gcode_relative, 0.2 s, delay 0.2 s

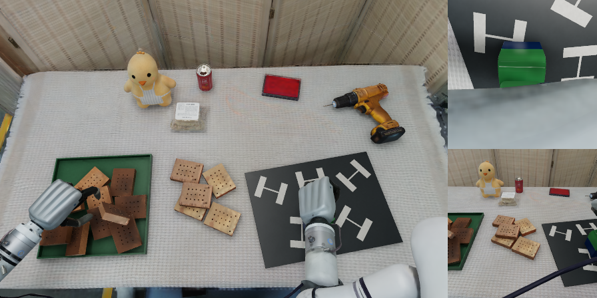R 375 -262 131, 1 -20 -98, 100 5 0, 93, tips -23 71 143, -26 153 149, -37 81 95, -41 87 70, -53 92 57. L 397 323 124, 8 -51 -86, 84 -43 33, 41, tips -2 91 126, 15 127 147, 23 82 97, 37 84 82, 59 86 88. Camera 197 -27 902, 41 1 -91, -3 -100 -2

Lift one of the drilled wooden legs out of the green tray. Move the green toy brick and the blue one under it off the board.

T1 G91 G1 X0.3 Y0.0 Z-7.6 A0.0 B0.0 C0.0 S91.2
T2 G91 G1 X-0.9 Y-2.6 Z-4.0 A0.0 B0.0 C0.0 S40.2
